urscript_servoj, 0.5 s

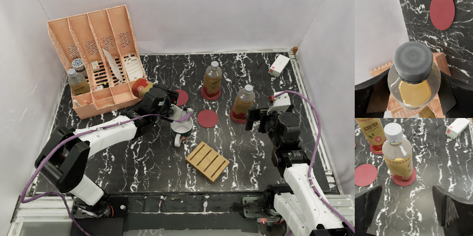R joints 3 43 22 4 -3 0, 298 -280 162, 95 9 -29, 10 -99 1, 91. L joints -38 90 52 5 -13 81, 390 86 156, 79 -33 -52, -48 19 -86, 69. Camera -178 -3 938, 51 3 -86, 0 -100 -3
servoj([0.0592, 0.7492, 0.3828, 0.0727, -0.0470, -0.0053]) # right
rq_move(0) # right
servoj([-0.6716, 1.5645, 0.9100, 0.0927, -0.2249, 1.4211]) # left
rq_move(62) # left

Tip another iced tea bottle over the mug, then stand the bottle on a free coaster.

servoj([-0.8398, 1.5387, 0.8929, 0.0285, -0.3614, 1.6819]) # left
rq_move(178) # left
